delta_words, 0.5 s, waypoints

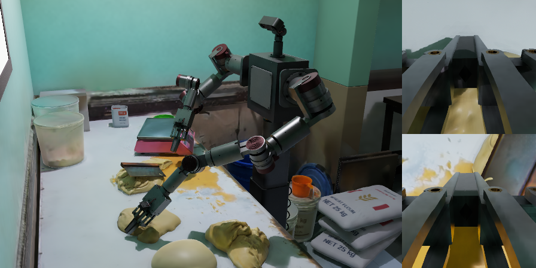R -130 742 1826, -30 79 -53, -87 0 50, 0. L -273 877 1339, -67 74 -12, -54 -36 76, 0. Camera 907, 0 34 94, 100 0 0

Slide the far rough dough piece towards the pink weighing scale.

R right 0 open 1 L right 11 down 2 away 37 cw 6 tipright 1
